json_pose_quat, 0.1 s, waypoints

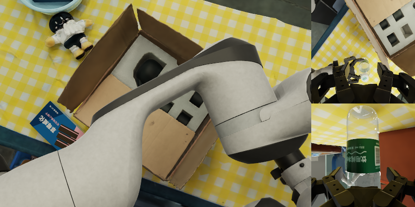R 498 -290 118, 65 71 -28, -74 68 2, 85. L 416 -207 377, 0 2 -100, 75 66 1, 55. Camera 248 -42 1102, 19 7 -98, 35 -94 0
{"right": {"position": [0.498, -0.290, 0.118], "rotation": [0.546, -0.317, 0.735, 0.247], "gripper": 0.085}, "left": {"position": [0.416, -0.207, 0.377], "rotation": [0.003, -0.411, -0.912, -0.008], "gripper": 0.055}}

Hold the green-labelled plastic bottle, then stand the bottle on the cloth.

{"right": {"position": [0.500, -0.291, 0.109], "rotation": [0.537, -0.325, 0.741, 0.237]}, "left": {"position": [0.454, -0.259, 0.351], "rotation": [0.004, -0.420, -0.908, -0.001]}}
